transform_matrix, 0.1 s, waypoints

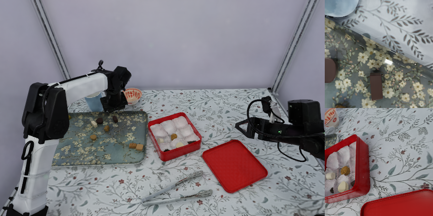R 315 -259 160, 67 53 -52, 29 -83 -48, 92. L 496 267 85, 38 22 -90, 48 -88 -1, 30. Camera -160 14 667, 75 4 -66, 3 -100 -3
right matrix: 0.683 0.287 0.672 0.315 -0.174 -0.829 0.531 -0.259 0.710 -0.480 -0.516 0.160; gripper: 0.092
left matrix: 0.790 0.482 0.378 0.496 0.429 -0.876 0.221 0.267 0.438 -0.013 -0.899 0.085; gripper: 0.030

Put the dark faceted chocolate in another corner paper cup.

right matrix: 0.682 0.289 0.672 0.315 -0.172 -0.829 0.532 -0.259 0.711 -0.478 -0.515 0.161
left matrix: 0.762 0.522 0.383 0.497 0.459 -0.853 0.249 0.276 0.457 -0.014 -0.889 0.080; gripper: 0.029
